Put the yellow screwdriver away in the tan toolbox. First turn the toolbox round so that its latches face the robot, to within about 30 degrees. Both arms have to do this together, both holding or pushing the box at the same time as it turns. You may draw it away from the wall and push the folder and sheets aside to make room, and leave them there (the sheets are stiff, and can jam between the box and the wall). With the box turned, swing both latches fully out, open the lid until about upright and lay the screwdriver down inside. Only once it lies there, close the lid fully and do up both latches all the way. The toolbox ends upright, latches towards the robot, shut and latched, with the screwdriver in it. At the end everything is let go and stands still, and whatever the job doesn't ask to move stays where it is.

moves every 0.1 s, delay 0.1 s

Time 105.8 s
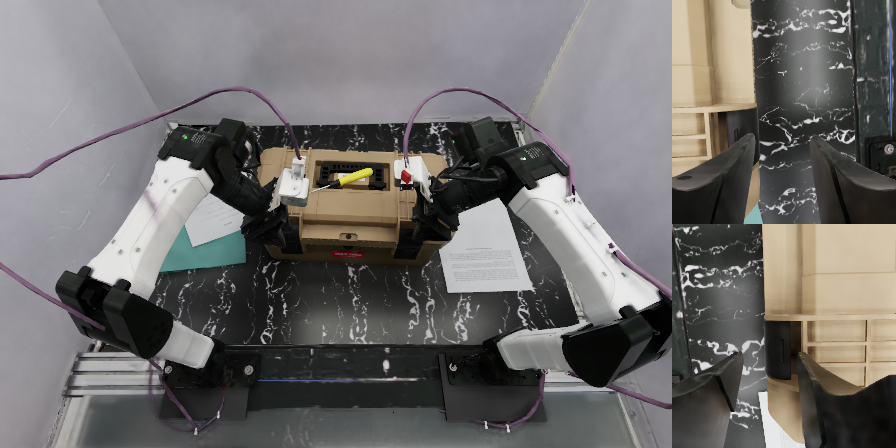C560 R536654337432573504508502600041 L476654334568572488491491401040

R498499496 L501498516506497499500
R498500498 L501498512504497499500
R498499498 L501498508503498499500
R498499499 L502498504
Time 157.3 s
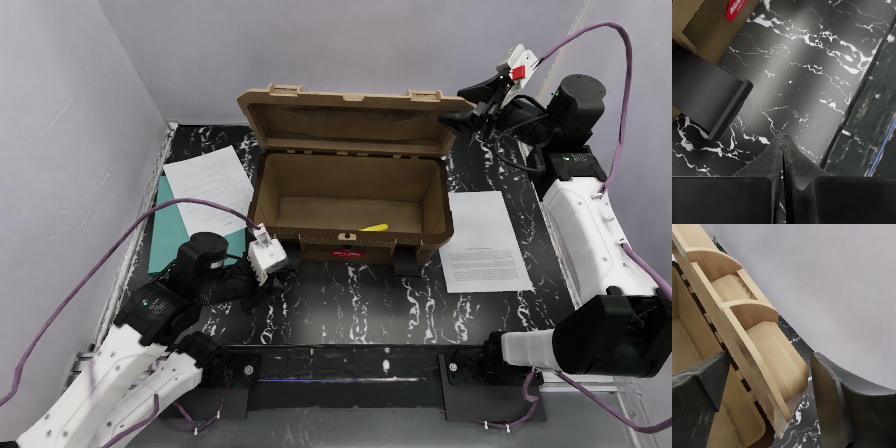C560 R553618382422502563560472575061 L473671313573557536547496412000

R493524459511496484500 L502511513507498498500
R493529460510496483500 L503506513507499498500
R495533467507497485500 L503503513507499498500
R496538467506496484500 L502500511507499499500
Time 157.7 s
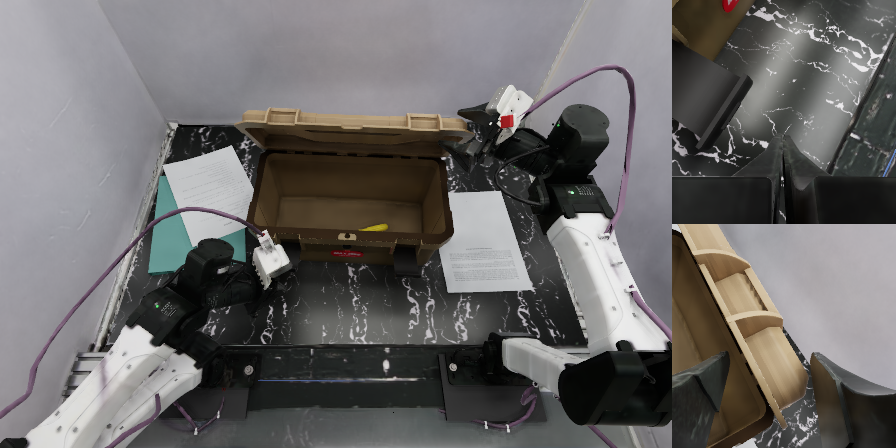C560 R551620370421504561552452570061 L473677314574557537547497412000

R497541469507497482500 L502496510506499499500
R499539475505498484500 L502494509506499499500
R499542475506498483500 L501495509506499499500
R500543476508498482500 L501495508505499499500
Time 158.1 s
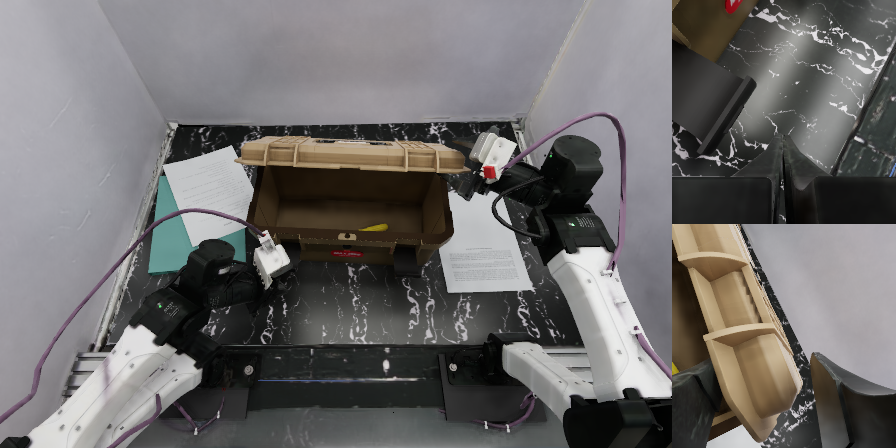C560 R549628359420511559541439568061 L474678315574556538547497412000

R501539480508499484500 L500496507505499500500
R502542480508498483500 L500498505503499500500
R502542482510498482500 L499499503
R502535486509498485500 L499500502
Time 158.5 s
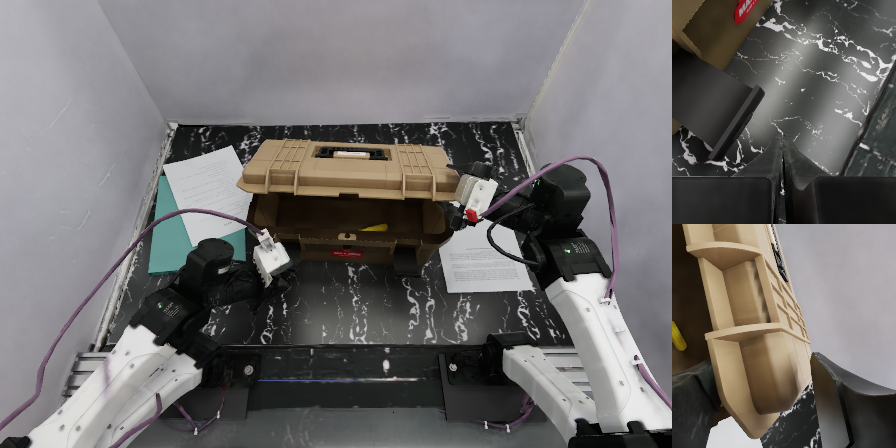C560 R548638352420519557528428563061 L474677317574554540548500412000

R503535489509498486500
R502531492509498486500
R502532491510498486500
R503532490510498486500
